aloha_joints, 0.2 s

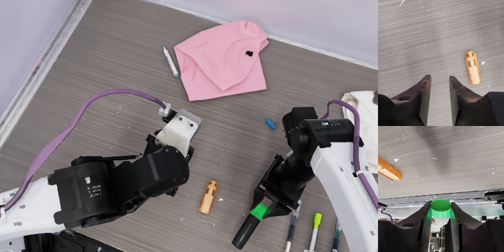R joints 21 115 90 -81 -13 37, 248 -143 86, -32 12 -94, -30 -95 -2, 25. L joints -51 81 63 -32 -23 -32, 264 56 149, 67 -21 -72, -22 -97 8, 25. Camera 148 -16 740, 32 12 -94, 34 -94 -1
[-0.888, 1.422, 1.094, -0.559, -0.404, -0.555, 0.28, 0.372, 2.003, 1.575, -1.408, -0.224, 0.654, 0.28]

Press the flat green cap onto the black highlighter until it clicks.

[-0.792, 1.518, 1.171, -0.559, -0.402, -0.577, 0.28, 0.349, 2.047, 1.620, -1.419, -0.154, 0.522, 0.00]
